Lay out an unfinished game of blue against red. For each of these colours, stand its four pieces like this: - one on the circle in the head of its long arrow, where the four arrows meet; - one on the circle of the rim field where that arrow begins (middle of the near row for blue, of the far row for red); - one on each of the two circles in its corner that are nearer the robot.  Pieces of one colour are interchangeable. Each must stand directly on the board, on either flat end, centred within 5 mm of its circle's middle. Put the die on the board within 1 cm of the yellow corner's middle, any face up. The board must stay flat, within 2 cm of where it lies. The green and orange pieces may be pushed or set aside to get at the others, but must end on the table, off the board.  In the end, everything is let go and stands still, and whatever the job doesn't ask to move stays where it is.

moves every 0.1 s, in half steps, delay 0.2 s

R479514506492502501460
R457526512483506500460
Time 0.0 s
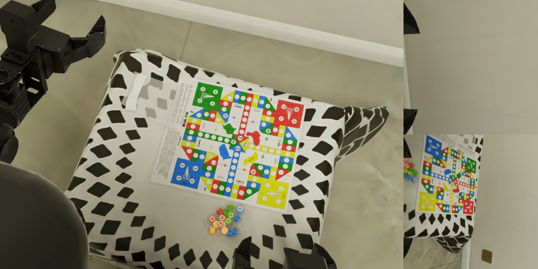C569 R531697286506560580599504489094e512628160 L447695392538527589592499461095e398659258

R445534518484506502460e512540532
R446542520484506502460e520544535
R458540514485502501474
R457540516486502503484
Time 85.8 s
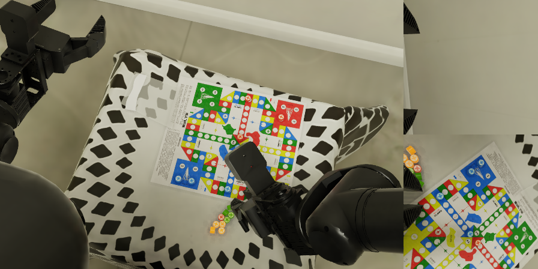C569 R518732308476592531579500561017e574604267 L447695392538527589592499461095e398659258

R477502502487490488500
R483502500489494489500
R487506494486494486500
R477504500489492489500
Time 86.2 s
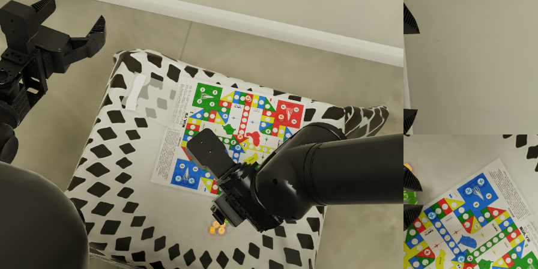C569 R512733307486598516574500567017e563602278 L447695392538527589592499461095e398659258

R488504502492494490500e468508518
R496502500495496493500
R490504497493496494500
R492506495490496491500
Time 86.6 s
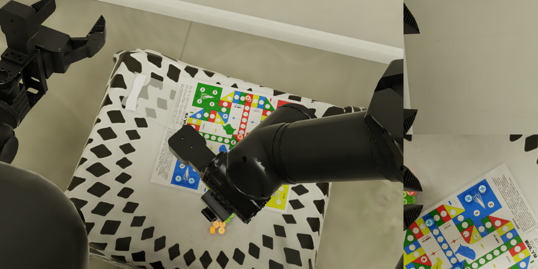C569 R508734306493599508571499570017e556603284 L447695392538527589592499461095e398659258

R487506499489494489500
R491506499492494490500
R494502500496498495500e487514500
Re504512494
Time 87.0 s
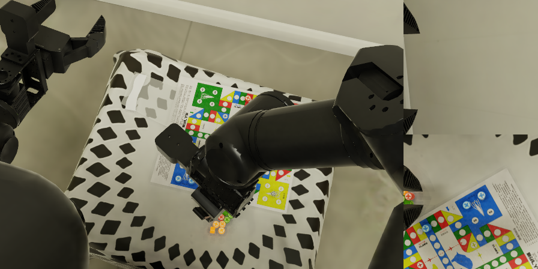C569 R506735305499600502569499572017e550604287 L447695392538527589592499461095e398659258

hold
R504502499
R506502498
R504500499
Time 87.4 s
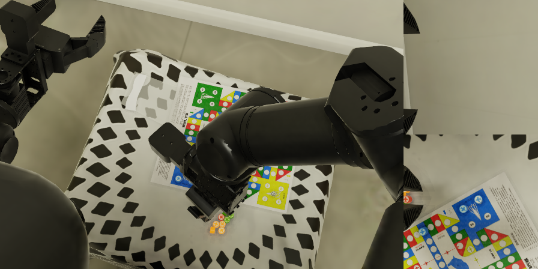C569 R505735305500600500569500573017e548605287 L447695392538527589592499461095e398659258

R502500499
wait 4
R500510500
R500520500
R499524498
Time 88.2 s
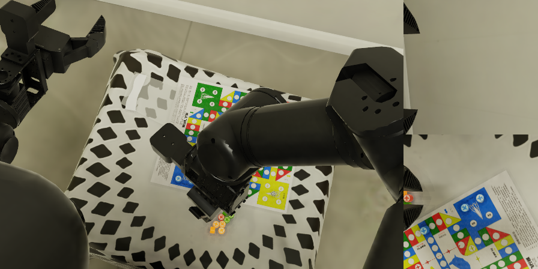C569 R506735305500600501569499573017e548606287 L447695392538527589592499461095e398659258

R497520499
R499514498e502524489
R500510500e506524487
R499506496
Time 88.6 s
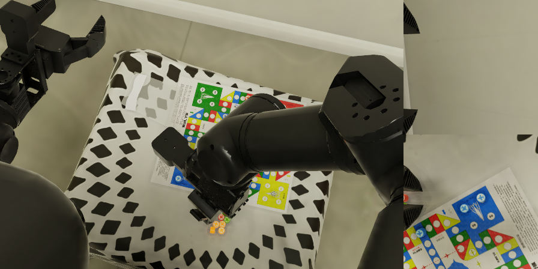C569 R506739305500600501569499573017e547609286 L447695392538527589592499461095e398659258

R501504497
R505502496
R506500493
R506500493
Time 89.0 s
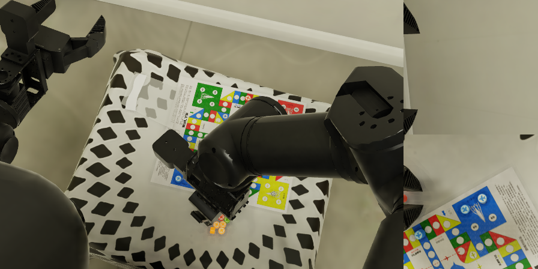C569 R507740305500600501569499573017e549611284 L447695392538527589592499461095e398659258

R506500493e513510489
R505500496e513512489
R500500494
hold
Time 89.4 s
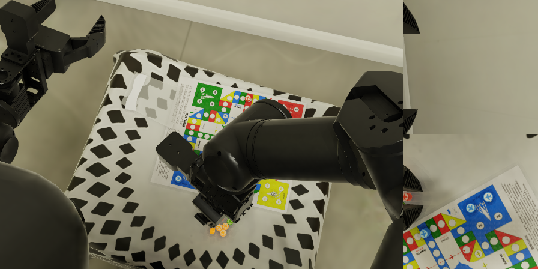C569 R508740303501600501569499573017e550612283 L447695392538527589592499461095e398659258

hold
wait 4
R500500500500500500493
R498500501500500500493
R498500501500500500491
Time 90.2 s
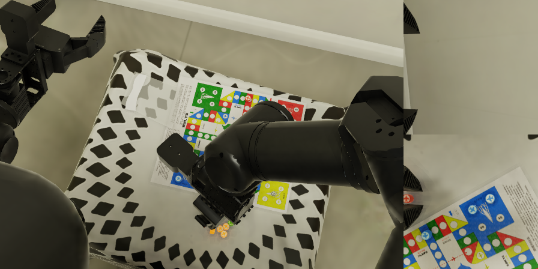C569 R508740303500600501569499573017e551612282 L447695392538527589592499461095e398659258

R500500500500500500494
R500498500
hold
R499490503
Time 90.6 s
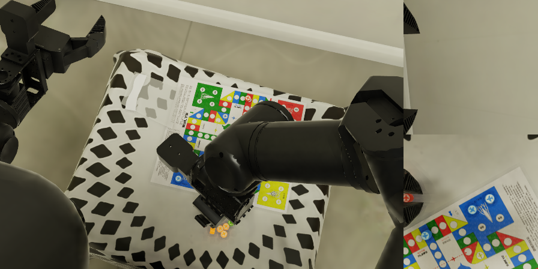C569 R508740303500600501569499573010e552612282 L447695392538527589592499461095e398659258

R497480503
R498466505e516490496
R498458505e521488494
R495474504
R494490502
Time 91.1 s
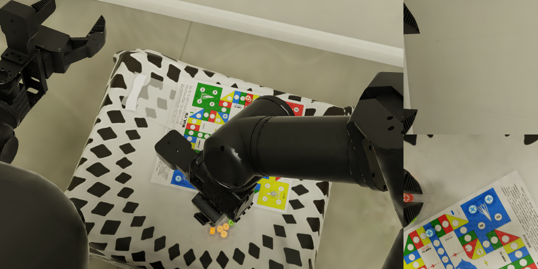C569 R508736303501600500569499573010e553611282 L447695392538527589592499461095e398659258

hold
hold
R519496523503510503500
R538492545507522508500
R551490562511526507500
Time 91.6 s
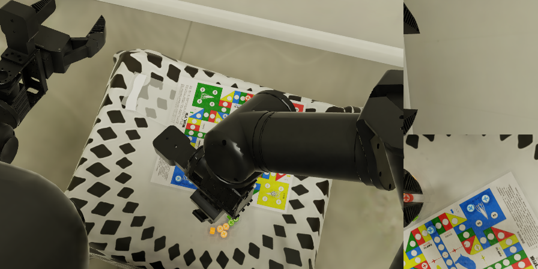C569 R507733304500600501569500572010e555610281 L447695392538527589592499461095e398659258

R551492562511524507500
R543494557509520507500
R547496557508522505500
R548494561510522505500
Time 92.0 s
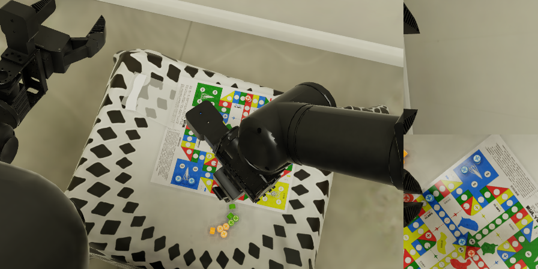C569 R516732314495600507580500560010e561608278 L447695392538527589592499461095e398659258

R547496557510522505500e516510481
R546498553508522505500e514516480
R546500553508522505500
R546500555510520503500
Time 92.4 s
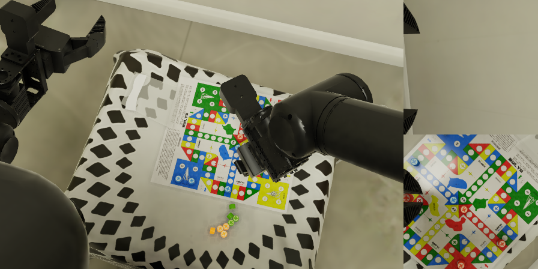C569 R525731326493599515588499547010e564608275 L447695392538527589592499461095e398659258

R546502555510522503500
R547504557510522505500
R546504553510522503500
R542508548509520501500
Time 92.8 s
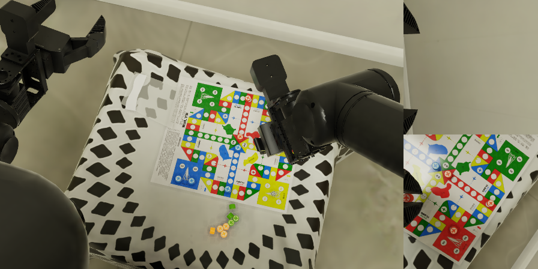C569 R535731337493597522594499533010e565611273 L447695392538527589592499461095e398659258

R531510542509516501500
R526510535507514502500
R521508526505512502500
R517504523505508502500
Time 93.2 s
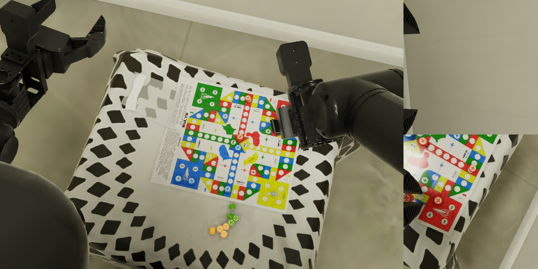C569 R543733346495596529598499521010e563613274 L447695392538527589592499461095e398659258

R513504517503506501500
R507506512503506501500
R504508511e492518496
R505510509503504501500
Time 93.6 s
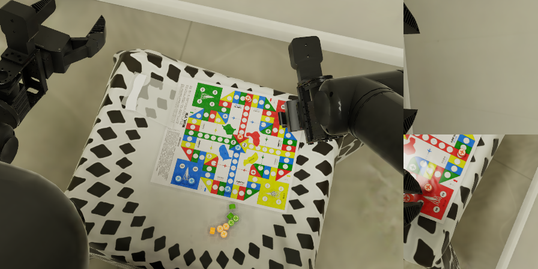C569 R546734350496595532599499515010e561615274 L447695392538527589592499461095e398659258

R504510509503506501500
R504510511503506501500
R504508509
R502504506
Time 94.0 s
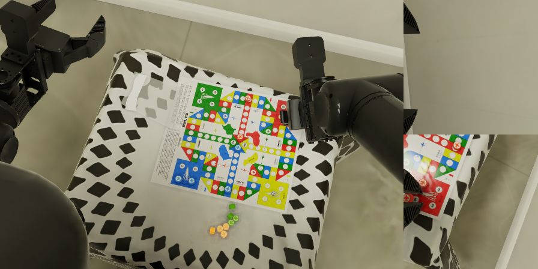C569 R548735352497594533599499512010e560618273 L447695392538527589592499461095e398659258

hold
hold
hold
hold
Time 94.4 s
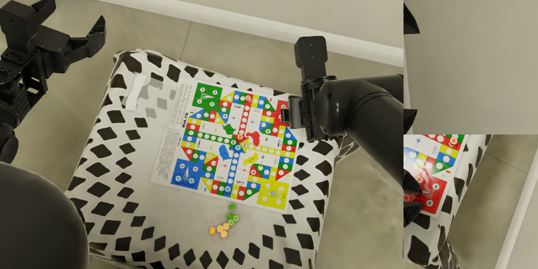C569 R548736353497594534599500510010e558619274 L447695392538527589592499461095e398659258

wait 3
R498504501
R498510501502500499500
R499510498
R501508497
R502502499499500498508
R502500499500500500508
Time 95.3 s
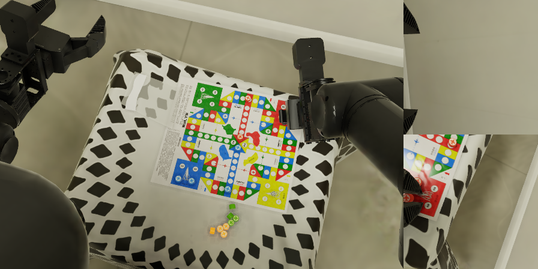C569 R547737353497594535599500510010e558620274 L447695392538527589592499461095e398659258

R501496497500500500506
R501492497
R502480499
R503468501
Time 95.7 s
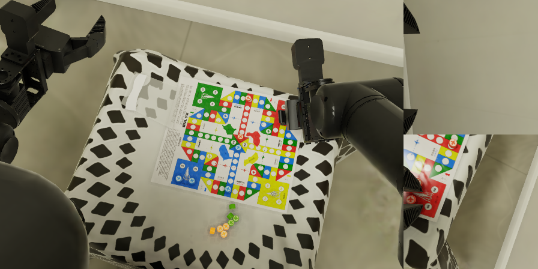C569 R547737353497594535599500510016e558619273 L447695392538527589592499461095e398659258

R507450489509504501500
R512438474518506502500
R518438446523508504540
R516440430525506504540
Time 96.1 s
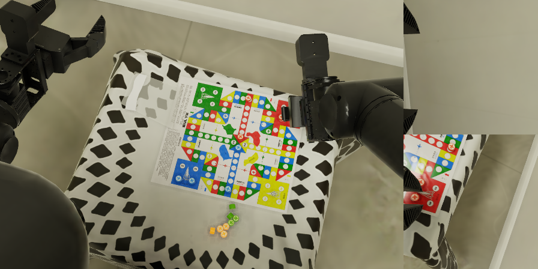C569 R549730352498592539600498508017e566615269 L447695392538527589592499461095e398659258

R519458420520506503540
R515470426518506504526e547492403
R512478436516504503515e532496415
R519482435515506501507
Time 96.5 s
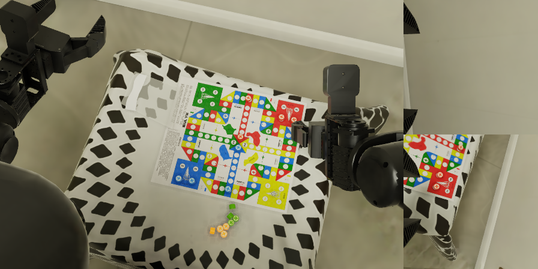C569 R554719339500584554600499503059e582610249 L447695392538527589592499461095e398659258

R520482435515506501500
R520486435513504501500
R518492440513504501500
R514494452513506500500
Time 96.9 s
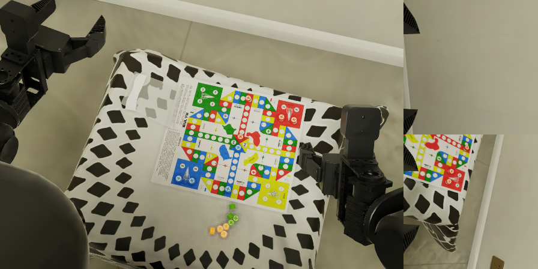C569 R558715327501577564600499499069e587609234 L447695392538527589592499461095e398659258

R512498457510504498500
R509496467509502501500
R511498472504504500500
R509498478504504500500
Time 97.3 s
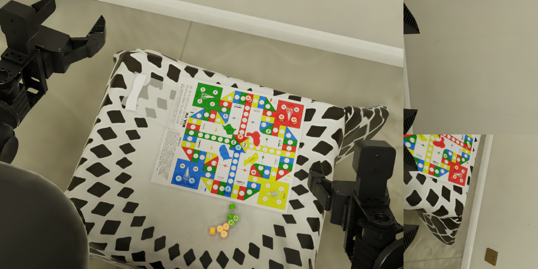C569 R561713319503570571600499496069e589607226 L447695392538527589592499461095e398659258

R504496483506502500500
R506498481506502500500
R506498483506502500500
R508500482506504498500
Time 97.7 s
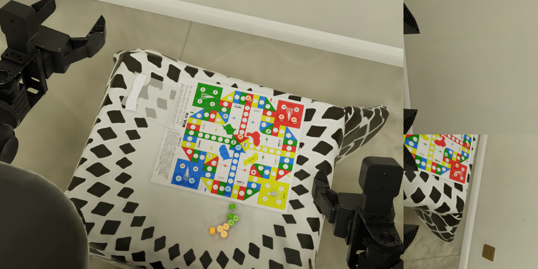C569 R562712315504567574600500494069e589607223 L447695392538527589592499461095e398659258

R510500486506502498500
R505502490
R504502494
hold
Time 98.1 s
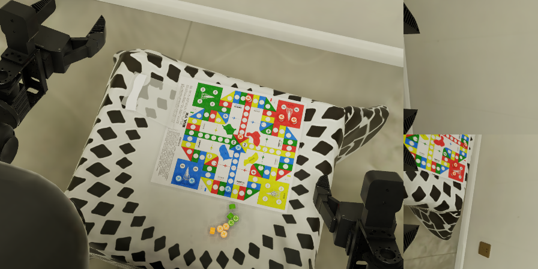C569 R563711313505564577600500493069e589607221 L447695392538527589592499461095e398659258

hold
hold
hold
hold
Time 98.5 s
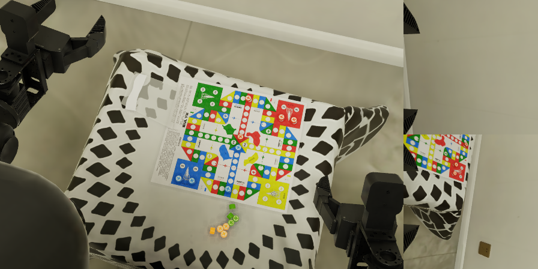C569 R563711312505564577600500493069e589607221 L447695392538527589592499461095e398659258

hold
hold
hold
hold
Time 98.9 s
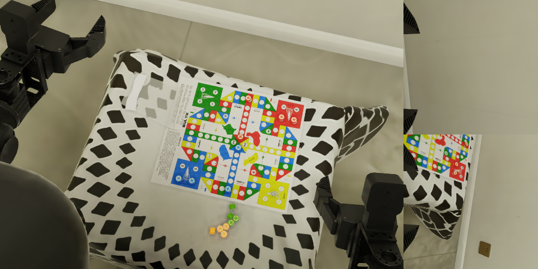C569 R563711312505564577600500493069e589607221 L447695392538527589592499461095e398659258

hold
hold
hold
hold
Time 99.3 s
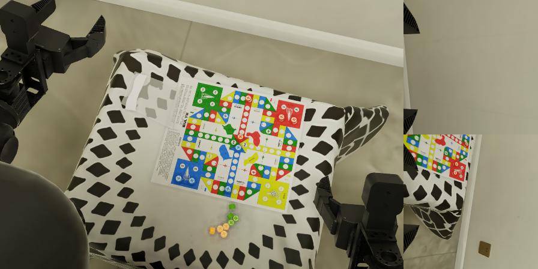C569 R563711312506564577600500493069e589607221 L447695392538527589592499461095e398659258

done
